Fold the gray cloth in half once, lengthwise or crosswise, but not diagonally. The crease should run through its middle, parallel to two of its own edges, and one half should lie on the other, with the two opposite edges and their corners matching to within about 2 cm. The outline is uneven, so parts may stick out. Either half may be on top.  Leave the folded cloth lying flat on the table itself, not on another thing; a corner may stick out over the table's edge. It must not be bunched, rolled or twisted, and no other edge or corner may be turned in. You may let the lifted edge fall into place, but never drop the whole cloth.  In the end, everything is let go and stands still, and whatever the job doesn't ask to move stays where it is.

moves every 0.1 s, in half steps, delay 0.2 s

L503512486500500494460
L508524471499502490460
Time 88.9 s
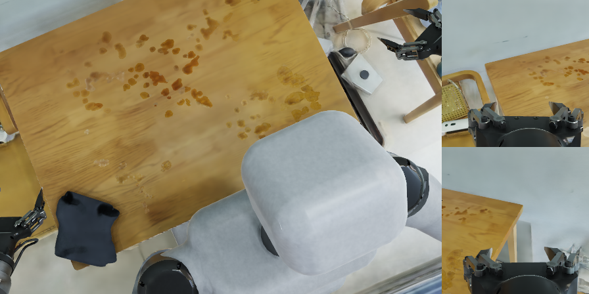C581 R594775359440557555568500573088e648745228 L394777266498558581600500503089e457738138

L511544447501502480460e521460489
L515558429500502474475e519452489
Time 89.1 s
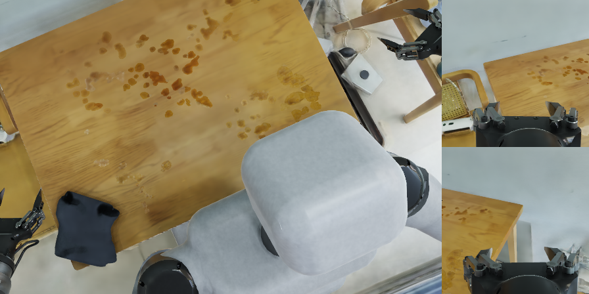C581 R594775359440557555568500573088e648745228 L395778264501558582600496502059e458737138

L513570417498500472487
L513566421498500472495
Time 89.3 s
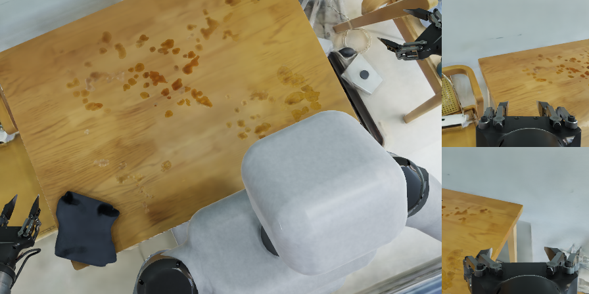C581 R594775359440557555568500573088e648745228 L397783258507557582599487500039e460734137

L515564423498502472500
L515564423500502472500
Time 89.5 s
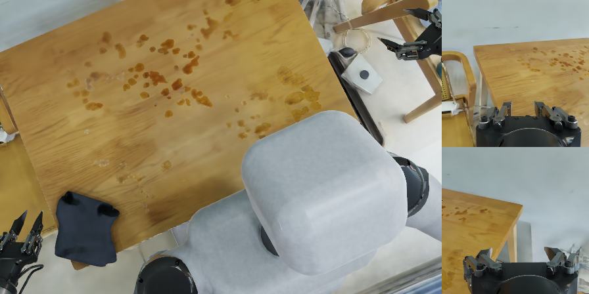C581 R594775359440557555568500573088e648745228 L399790250514556582597478499035e461731137

L510556435498500476500
L507544447499500480500
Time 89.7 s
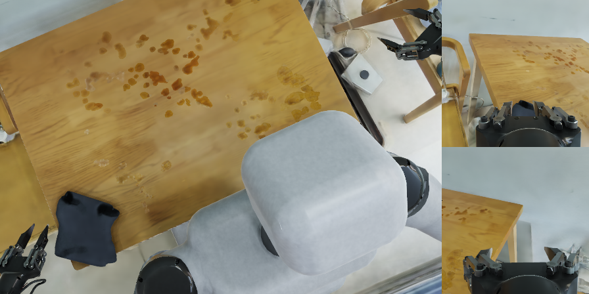C581 R594775359440557555568500573088e648745228 L401796242520554582595468497035e461730137

L506528466499502488500
L503520478499500492500e484478503
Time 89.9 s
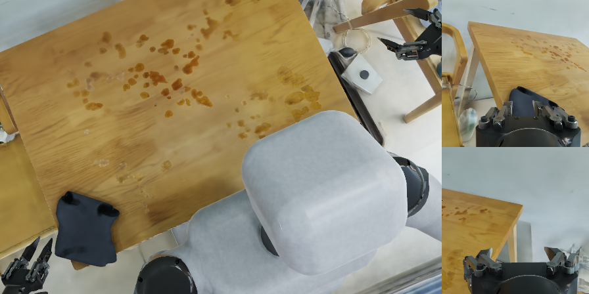C581 R594775359440557555568500573088e648745228 L402799238523553582593463498035e460730137

L503508492e488478503
L502508494
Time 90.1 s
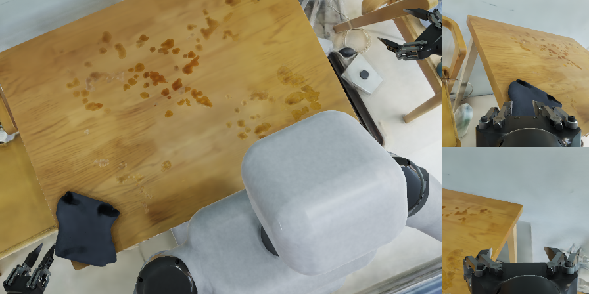C581 R594775359440557555568500573088e648745228 L402802235526551582591459497035e458729137

hold
hold
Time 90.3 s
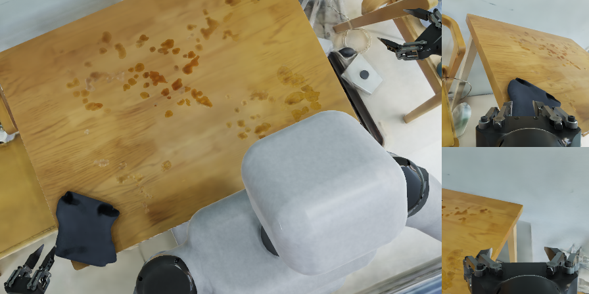C581 R594775359440557555568500573088e648745228 L403802234526552582591458497035e458728137

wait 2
L499520508
L495540514504498502500
L500548524
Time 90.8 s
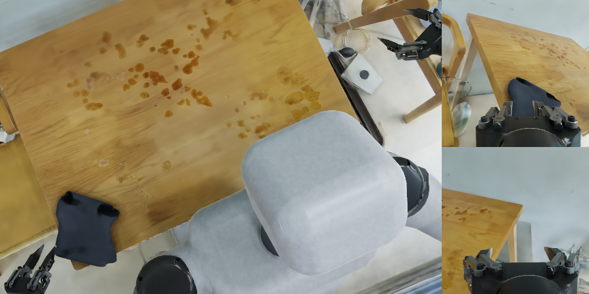C581 R594775359440557555568500573088e648745228 L402803235526552581591458497035e457728137

L506550530504498500500e480522507
L510538529506498500500
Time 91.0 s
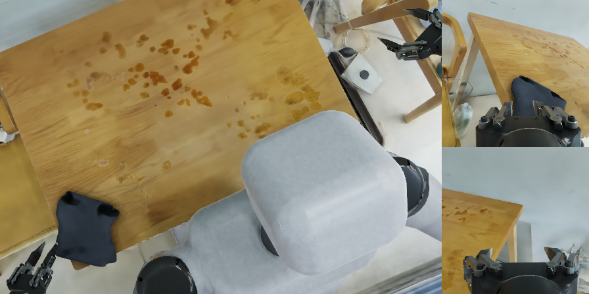C581 R594775359440557555568500573088e648745228 L402808236525551582591459498035e456730138

L514530523
L509518517
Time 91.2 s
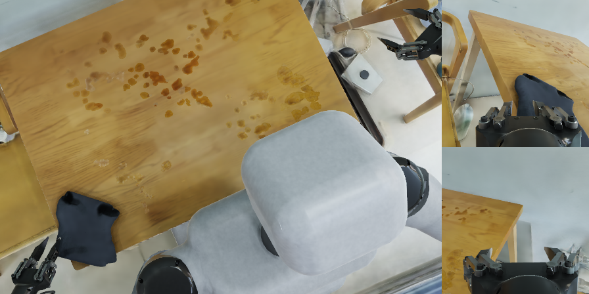C581 R594775359440557555568500573088e648745228 L402812239524550583591459497035e454732138

L507510514
L503504508
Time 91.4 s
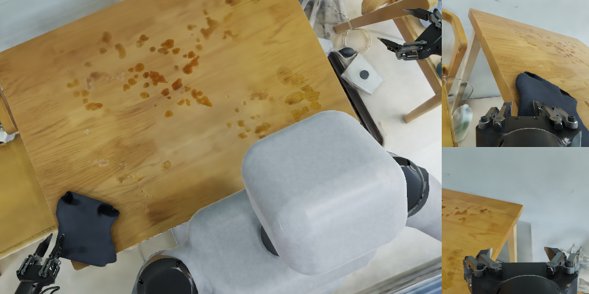C581 R594775359440557555568500573088e648745228 L403816241524549584591459498035e454734139

hold
hold
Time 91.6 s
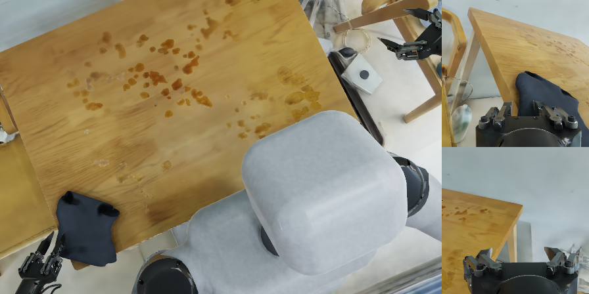C581 R594775359440557555568500573088e648745228 L404816242524549584591459498035e453734139

hold
L502500502502500500466
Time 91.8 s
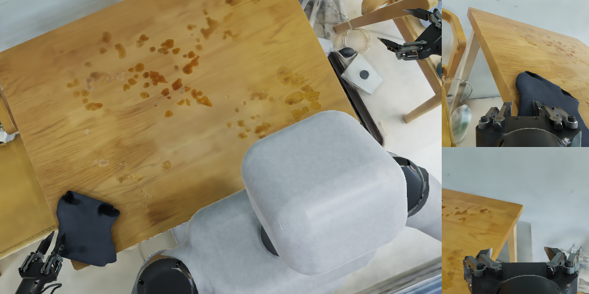C581 R594775359440557555568500573088e648745228 L404816242524549584591459498035e453734139

L502500500502500500466
L500500500500500500477
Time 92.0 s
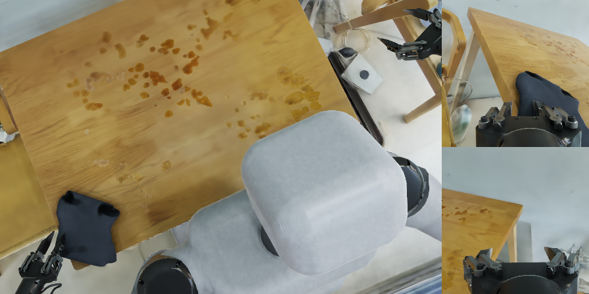C581 R594775359440557555568500573088e648745228 L404816242524548584591459498029e453734139

L500502498498500500492
L500502498500500500492
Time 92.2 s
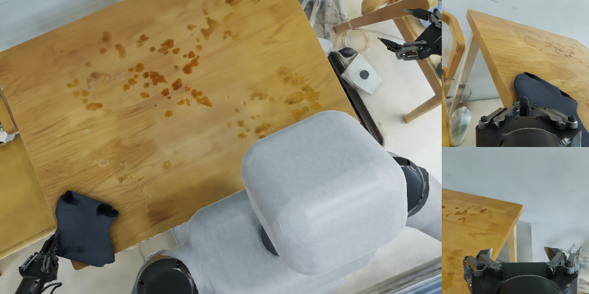C581 R594775359440557555568500573088e648745228 L404816243524548584591459497009e453735139

L500502498500500500492
hold
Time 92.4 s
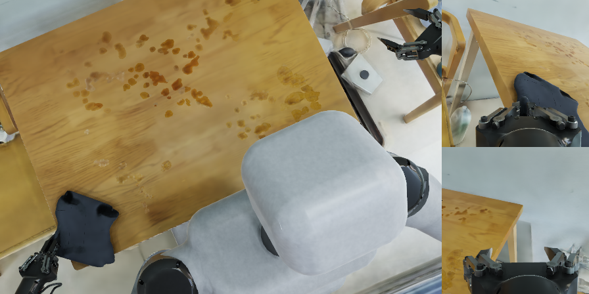C581 R594775359440557555568500573088e648745228 L404816243524548584591459497009e453735139

hold
L498488500500500504492
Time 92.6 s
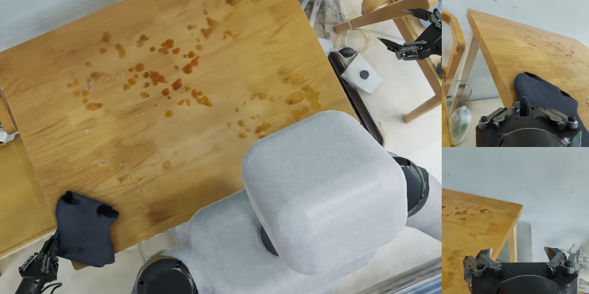C581 R594775359440557555568500573088e648745228 L404816243524548584591459497009e453735139

L496476500501500510492
L500454502501500518492
L504438504502500526492
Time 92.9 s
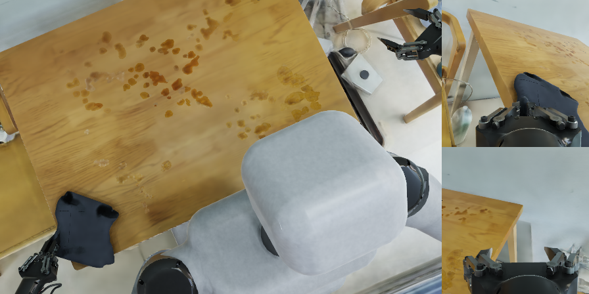C581 R594775359440557555568500573088e648745228 L403815242523549584592462498009e455734138

L522432507502500530492
L541432507502502530492
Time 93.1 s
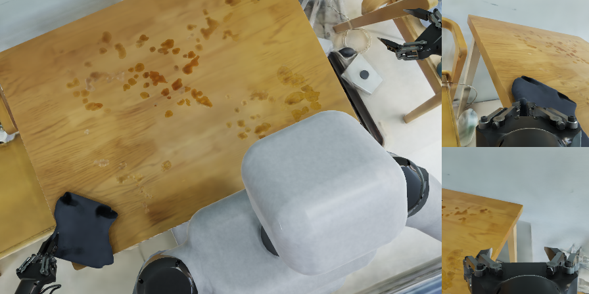C581 R594775359440557555568500573088e648745228 L403811242519551584595468498009e459732137

L559440508504502530492
L565450508504502530492
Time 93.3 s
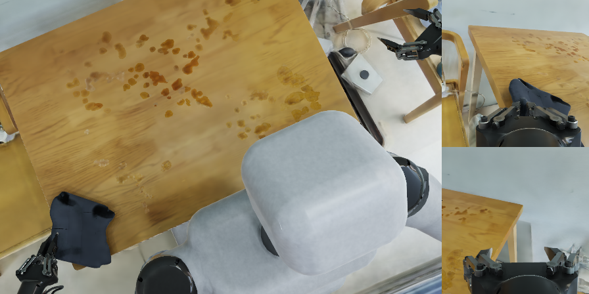C581 R594775359440557555568500573088e648745228 L406805242513552584598478498009e467729136

L571466507502502530492
L573476507502500530492
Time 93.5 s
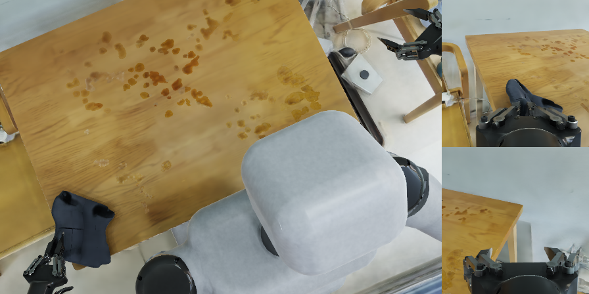C581 R594775359440557555568500573088e648745228 L413799242506553585600492498009e481726135

L577494509504500530492
L577508509504502528492
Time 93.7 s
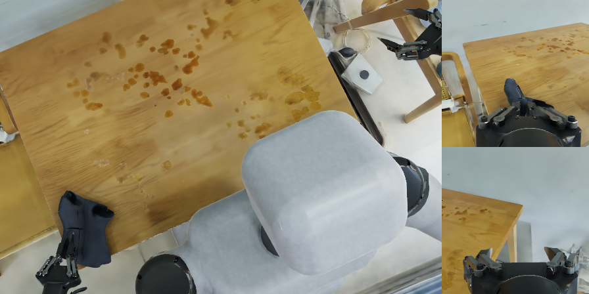C581 R594775359440557555568500573088e648745228 L418797242502554584600501498009e490725135

L571522509504500528492e592474528
L565532508504500528492e580470531
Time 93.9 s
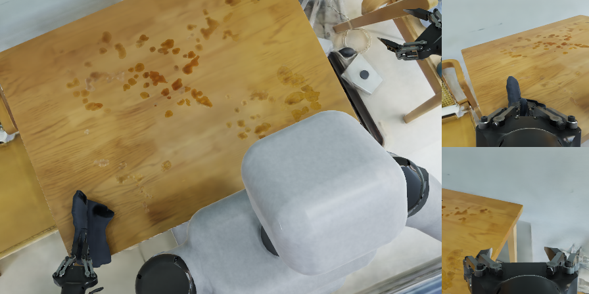C581 R594775359440557555568500573088e648745228 L425798242496553585599512497009e502724137

L552536505501500520492
L532534506503498516492
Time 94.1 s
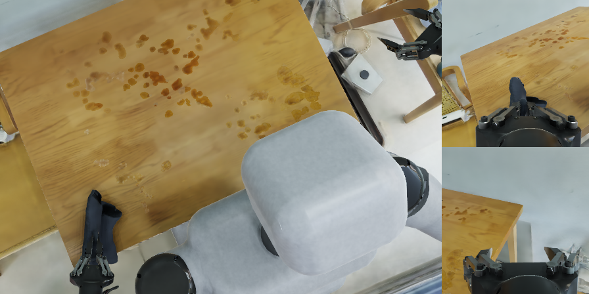C581 R594775359440557555568500573088e648745228 L431801242490552585597524497009e511722141

L516520507505500512492e502490502
L510514503502500506492e481476491
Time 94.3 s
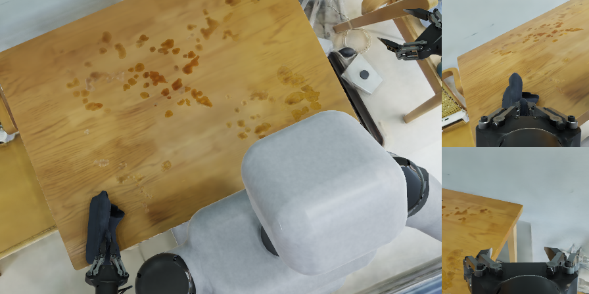C581 R594775359440557555568500573088e648745228 L437806243485551585594533497009e517721143

L508508499
L504502500
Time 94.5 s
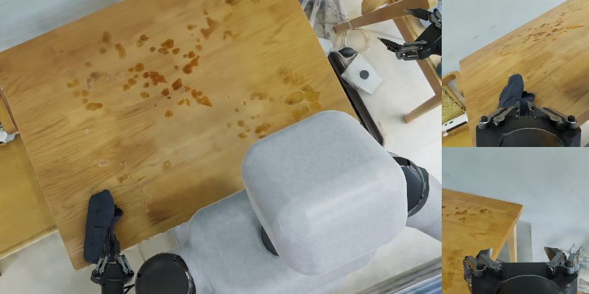C581 R594775359440557555568500573088e648745228 L437807243483549585593536498009e517720143

hold
hold
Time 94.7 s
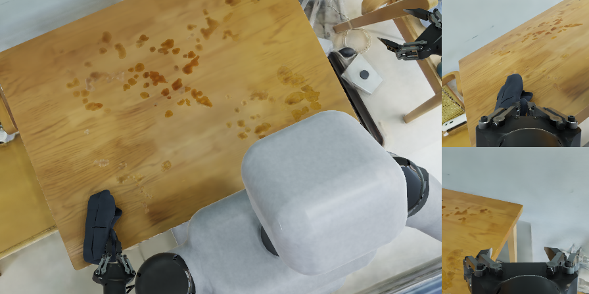C581 R594775359440557555568500573088e648745228 L438807243483549585593536498009e517719143

hold
L504498502500500500526
L506498502500500500526
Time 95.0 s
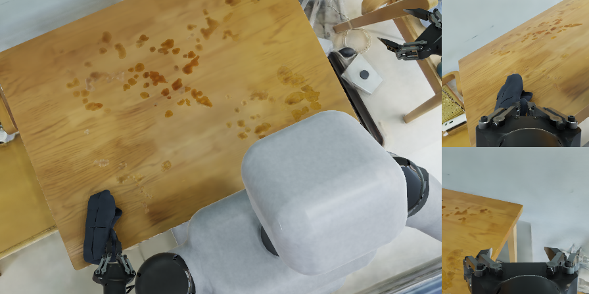C581 R594775359440557555568500573088e648745228 L438807243483549585593536498009e517719143

L518498501502500500521e478456493
L528496500502500500506e474440496
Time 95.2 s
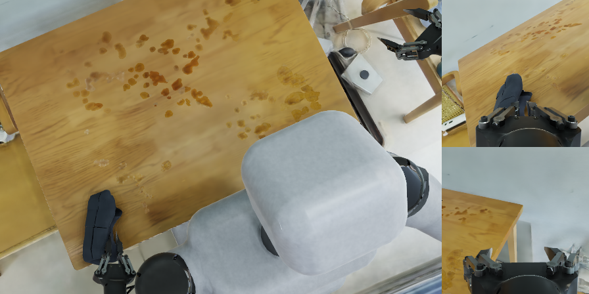C581 R594775359440557555568500573088e648745228 L438808243483550585593535498028e516718143

L538490500
L532478502504502498500
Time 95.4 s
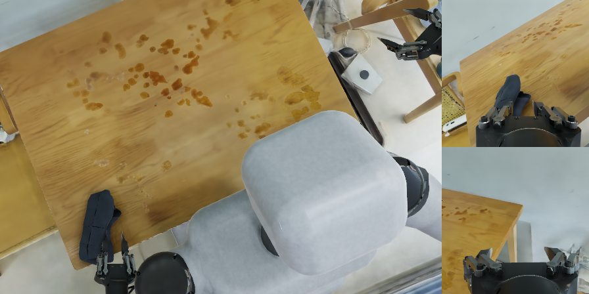C581 R594775359440557555568500573088e648745228 L440807242483549585593536498033e515713143

L514460503512504499500e478454501
L500446502516506499500e464454494
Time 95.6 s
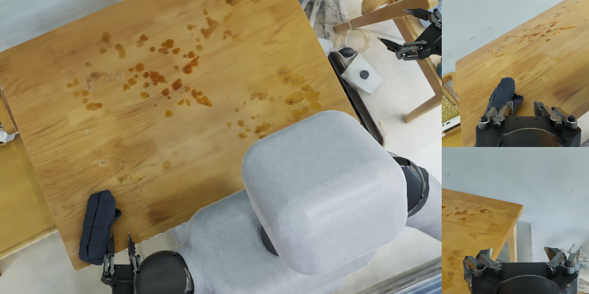C581 R594775359440557555568500573088e648745228 L443806243484549586594535498033e514710143

L488448499516508499500
L474450498516508501500
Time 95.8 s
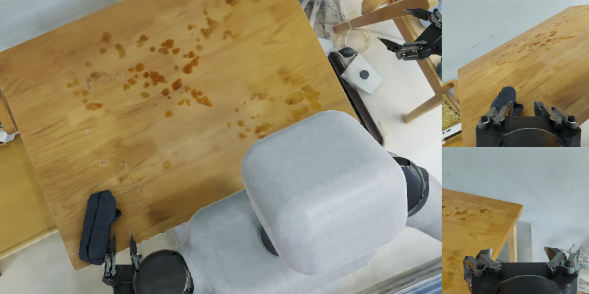C581 R594775359440557555568500573088e648745228 L444801243485544589594535498033e513706143

L476468498510506501500
L482484497e508522497
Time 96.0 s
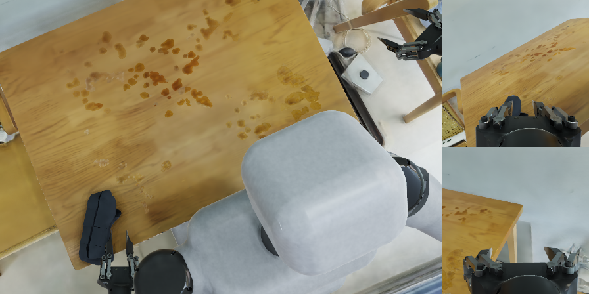C581 R594775359440557555568500573088e648745228 L442794243488536592594535498033e507703142

L490492501e522526501
L490494503
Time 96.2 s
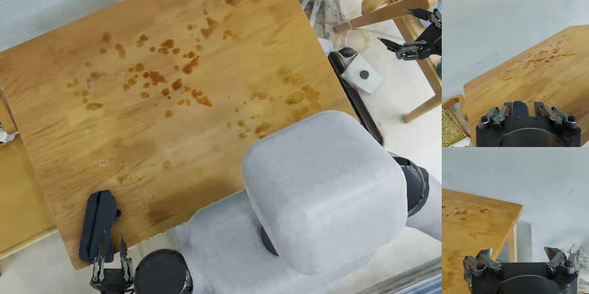C581 R594775359440557555568500573088e648745228 L441793243490536593594534497033e506703141

L498496502
L498498500
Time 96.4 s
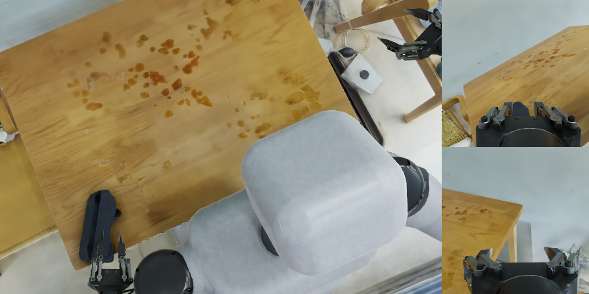C581 R594775359440557555568500573088e648745228 L440792243489535593594535497033e508705141

hold
hold
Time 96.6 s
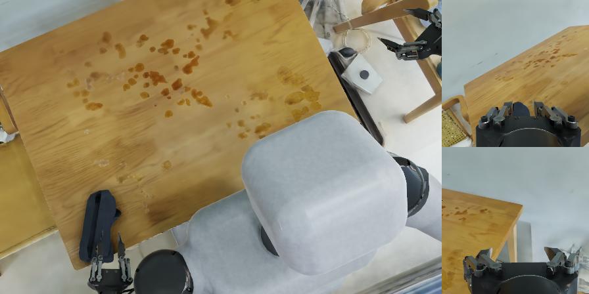C581 R594775359440557555568500573088e648745228 L440792243489535593593535497033e508705141

hold
hold
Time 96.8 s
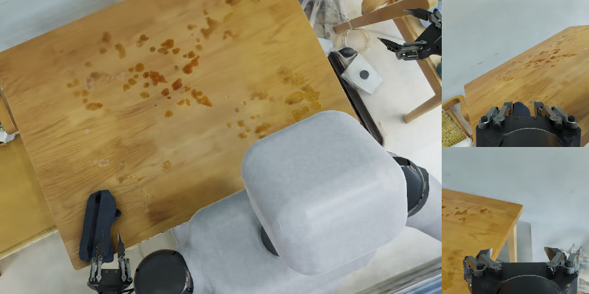C581 R594775359440557555568500573088e648745228 L439792243489535593593535497033e508705141

hold
hold
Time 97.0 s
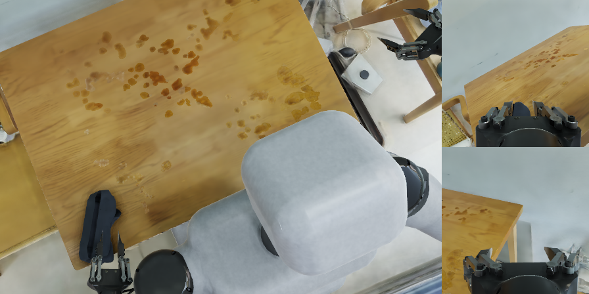C581 R594775359440557555568500573088e648745228 L439792243489535593593535497033e508705141

hold
hold
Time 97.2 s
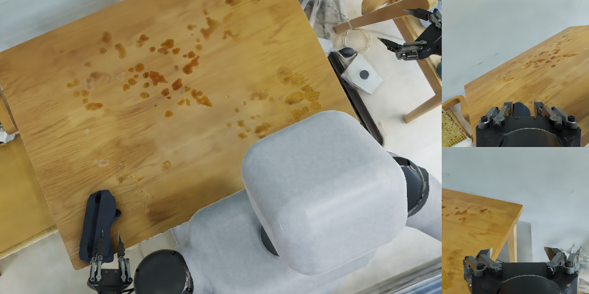C581 R594775359440557555568500573088e648745228 L439792243489535593593535497033e508705141

hold
hold
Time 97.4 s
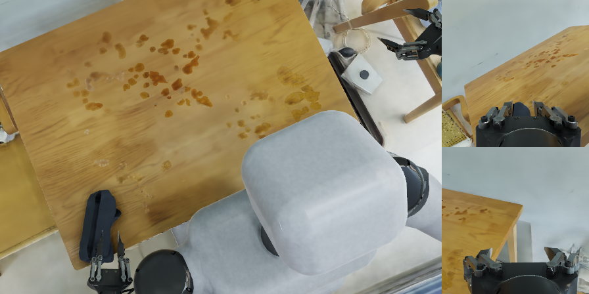C581 R594775359440557555568500573088e648745228 L439792243489535593593535497033e508705141

hold
hold
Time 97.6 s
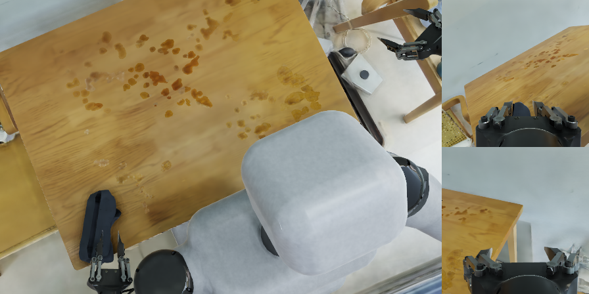C581 R594775359440557555568500573088e648745228 L439792243489535593593535497033e508705141

done
